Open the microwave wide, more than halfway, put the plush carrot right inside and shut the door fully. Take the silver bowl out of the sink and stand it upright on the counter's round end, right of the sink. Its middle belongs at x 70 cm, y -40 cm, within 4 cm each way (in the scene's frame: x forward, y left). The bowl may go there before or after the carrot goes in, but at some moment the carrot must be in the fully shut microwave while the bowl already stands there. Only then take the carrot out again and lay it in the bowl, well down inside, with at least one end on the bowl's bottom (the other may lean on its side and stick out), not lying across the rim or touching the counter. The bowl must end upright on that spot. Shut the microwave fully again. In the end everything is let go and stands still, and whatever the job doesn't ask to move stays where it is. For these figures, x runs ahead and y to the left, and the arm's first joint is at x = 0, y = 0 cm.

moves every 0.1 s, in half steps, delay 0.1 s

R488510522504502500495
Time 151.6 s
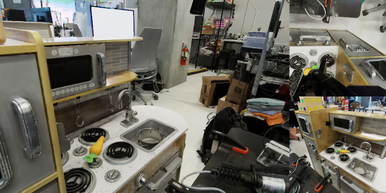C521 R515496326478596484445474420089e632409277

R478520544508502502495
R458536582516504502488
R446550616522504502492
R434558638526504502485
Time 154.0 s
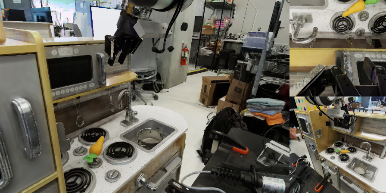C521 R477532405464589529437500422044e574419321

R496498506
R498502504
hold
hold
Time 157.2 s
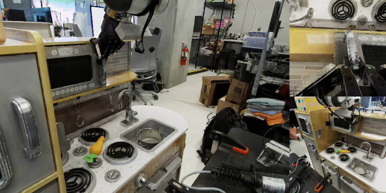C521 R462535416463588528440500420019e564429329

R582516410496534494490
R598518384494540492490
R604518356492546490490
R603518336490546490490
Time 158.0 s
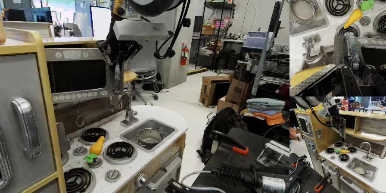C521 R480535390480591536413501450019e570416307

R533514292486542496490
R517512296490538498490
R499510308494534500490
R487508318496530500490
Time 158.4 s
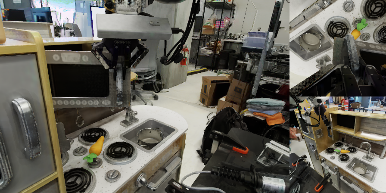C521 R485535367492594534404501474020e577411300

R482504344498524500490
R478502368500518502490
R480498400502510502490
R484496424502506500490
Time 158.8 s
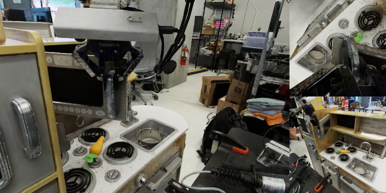C521 R483535350497594533401500489022e579410296

R490496446
R494496460
R496496466502494498490
R496496468502494498490
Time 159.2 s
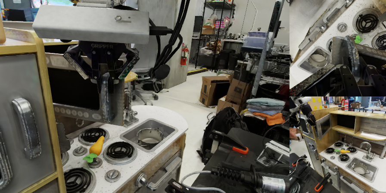C521 R481535344498594533400500494022e579410295

R496496470502494498490
R498496474502494498490
R498496476502492498490
R498496476502492498490
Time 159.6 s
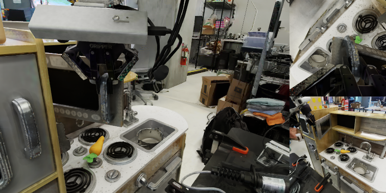C521 R481535343498594534400500495022e579410295

R498496476502492498490
R500498488500496500522
R500500500500500500522
R500472492500500500522
R502444486500500500515
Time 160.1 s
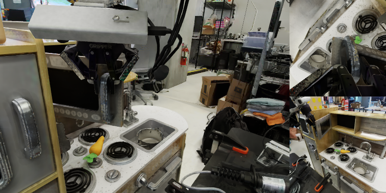C521 R481535343498594534400500494029e579410294

R506396478500498500507
R510356472498494500500
R528352514496480498500
R548364558492466496500
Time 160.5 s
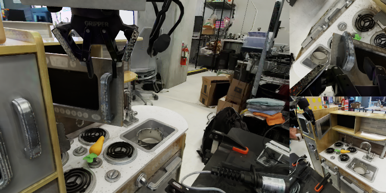C521 R480526341499594534400502494044e584409295

R558432608494470496500
R562496640496480496500
R554558646500496498500
R538598638502506500500
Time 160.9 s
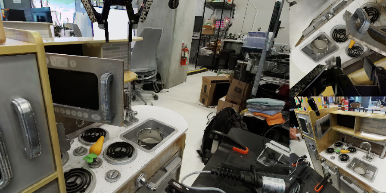C521 R488510356498595531402504480044e595406300

R524618632504512502494
R516626632506516502494
R512626636508516502493
R512622642508518502500
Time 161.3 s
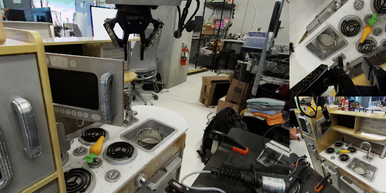C521 R495525376500595532401505486038e586409302

R508618646510518502500
R504618648510516502500
R500624644510512504500
R496632638508510504500
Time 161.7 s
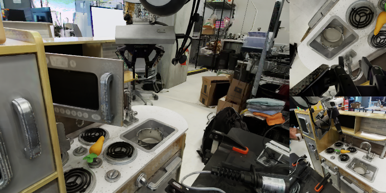C521 R499542395503594534400505495036e569417306

R492644628508506504500
R490650622506504504500
R484656614506500504500
R482660608506498506500
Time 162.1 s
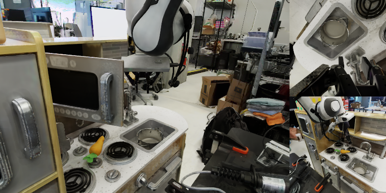C521 R501562412504593536400505498036e555431316

R478664600504496506500
R476666594504494508500
R472662590504492508500
R472658586504492508500
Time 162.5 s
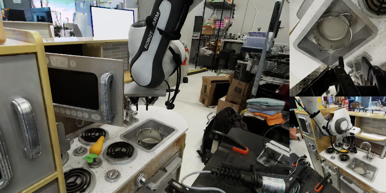C521 R501582422503593536400504497036e548446328

R472630574504492508500
R472604564504494508500
R474562546504496508500
R476530532504498506500
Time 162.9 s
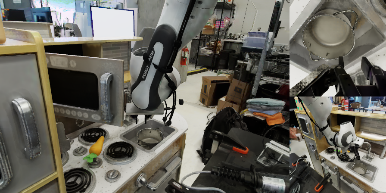C521 R501604432501593536400503493036e546466339

R478508522504498506500
R482500514504498506500
R486498510
R492502508
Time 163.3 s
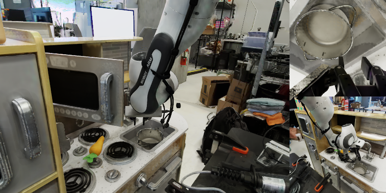C521 R499606434499593537400502492036e546470341

R494504506
R496504504
R498504502
hold
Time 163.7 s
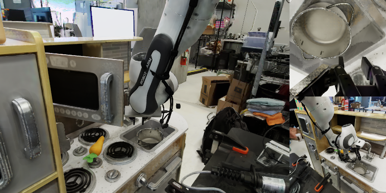C521 R498606435498593537400501492036e546471341

hold
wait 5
R502522498
R504546496
R504574496
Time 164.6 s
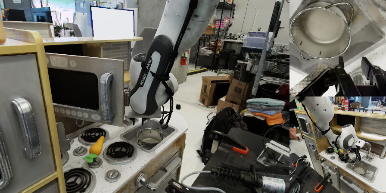C521 R498607435497593538400500492036e546471341

R502592498
R498594504
R496588508
R492572510
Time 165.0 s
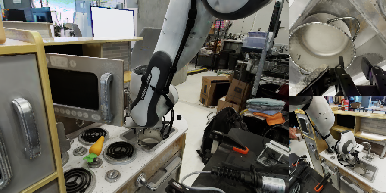C521 R499619433498593536400501491036e545480342

R490560512
R490538510
R490520510
R492508508
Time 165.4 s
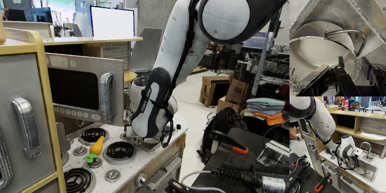C521 R499627433498593537400501491036e546489343

R492502508
R494500506
R496502504
hold
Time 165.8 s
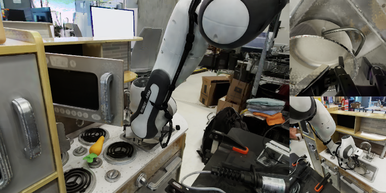C521 R498628434497593537400500491036e546490343

hold
hold
hold
hold
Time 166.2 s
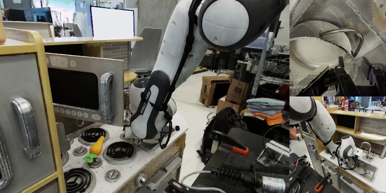C521 R498628434497593537400500492036e546491343

hold
R502498500
R504498500
R504498500
R504498500
R504498500
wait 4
R502498498498500498464
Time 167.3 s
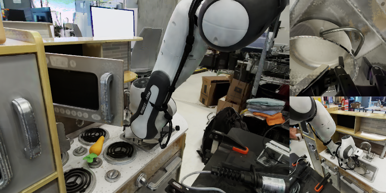C521 R498628435497593538400500492036e546491343

R502498498498500498464
R500498498498500500467
R498498500500500500477
R498496500500500500486
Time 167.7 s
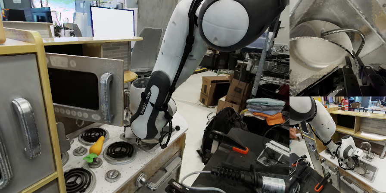C521 R498628435497593537400501492014e546491343

R500498498500502500492
R500498498500502500493
R500498498500500500493
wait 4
R500468498
R502438498
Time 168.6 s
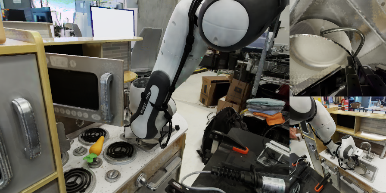C521 R498628435497593537400500492008e546491343

R502392498
R504354496
R522348516498500498494
R542354536496498498494
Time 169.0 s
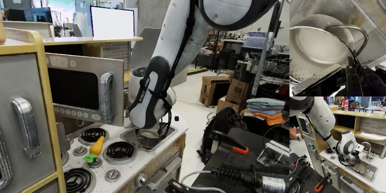C521 R496615437497592539400499493006e546481342

R570400572496498496494
R590446604
R598482626
R592504638498494502494
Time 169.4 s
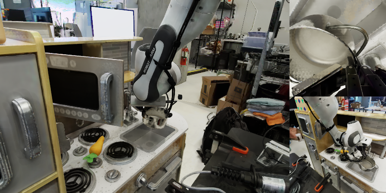C521 R506599447500592538400502495006e551469345

R580510646498492504494
R570514654500492504494
R554532642500494504494
R540550628502494504494
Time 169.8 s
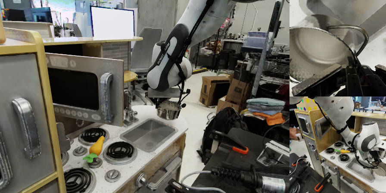C521 R522598466501593536400503495006e561473356

R514570590504494506494
R492582558504492506494
R480576534504492506494
R476562524504494506494
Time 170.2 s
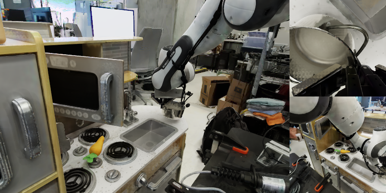C521 R528605476501593536400503495006e568485361

R480538522504494506494
R486518522504496506494
R492514518502496504494
R496516514
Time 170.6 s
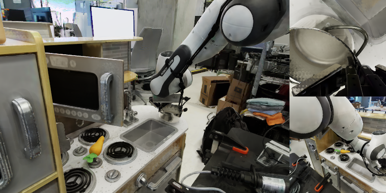C521 R526609477500593537400502493006e568492361

R496516512
R496516512
R496516510
R498516508
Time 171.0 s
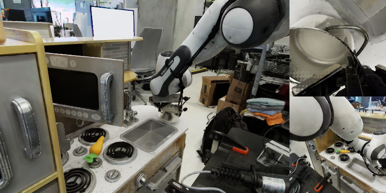C521 R526609478500593537400502493006e569493361

R498514504
R498512500
R498510498
R498510496
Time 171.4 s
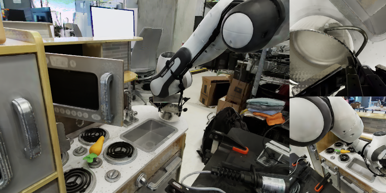C521 R526610480499593538400502492007e569496361

R498510496
R498510496
R498510496498502504529
R498510494498502504529
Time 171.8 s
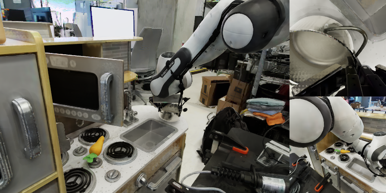C521 R526610480498593538400502492007e570496362

R498508496498502502528
R496496502500500502519
R490484508502500502510
R492482508
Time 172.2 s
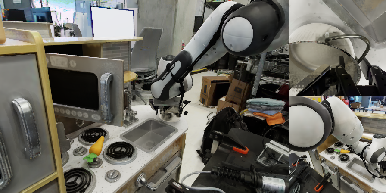C521 R527614478498593536400501492034e570498362

R494486504
R498492500
R502496496
R502498496
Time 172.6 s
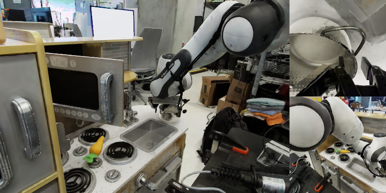C521 R525612480497593537400500492035e570498362

R502498496
R502498496
R502498496
R502472496
R502448496
R506406488498500500504
R510374476
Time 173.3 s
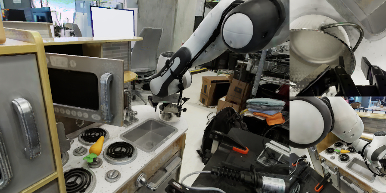C521 R525610480497593537400500492035e570496362

R520372438492494500520
R528382400488490502517
R532412380486490502525
R532436374486490504517
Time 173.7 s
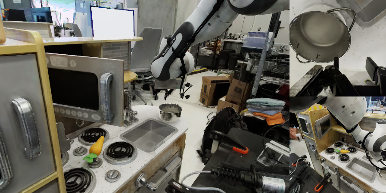C521 R526591477496593536401499489055e569475361

R526464400488492504508
R518480432492494502500
R512490462
R508496482
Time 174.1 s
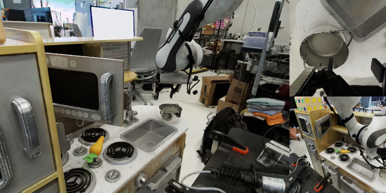C521 R529585464494595530401498486067e570459357

R504498492
hold
hold
R500496502
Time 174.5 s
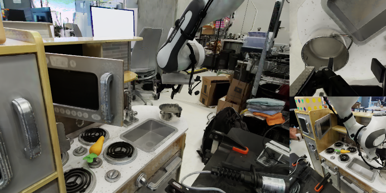C521 R529586462494595530401498485067e571457357

R500496504
R498498504
hold
hold
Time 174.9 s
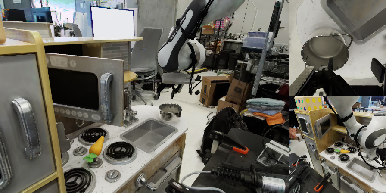C521 R529585462493595530401497485067e572457357

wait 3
R496506496e500504500
R480516482498498500500e498506502
R458532458492498500500e498512504
R432548432488496500500e498518506
R412562408482496498500e496526508
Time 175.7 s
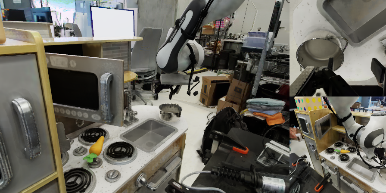C521 R525586459492596528402497483067e572457357

R398570390480496498500e496532510
R390572378480496496500e496538512
R384566374482496496500e496540514
R384556376486498496500e498542514
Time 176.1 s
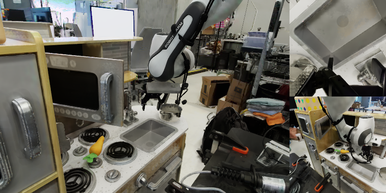C521 R509595441491598519403496477067e571459358

R384542386490500498500e498544514
R388528400496502500500e500544516
R394516416e502544516
R402504432502506502500e502544514
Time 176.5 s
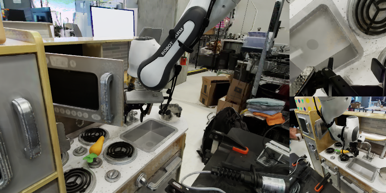C521 R492598422491599514404495473067e571462359

R410496448506508504500e502542514
R420492464508510506500e502538512
R434492478508512506500e502536512
R450498488506512506500e500534510
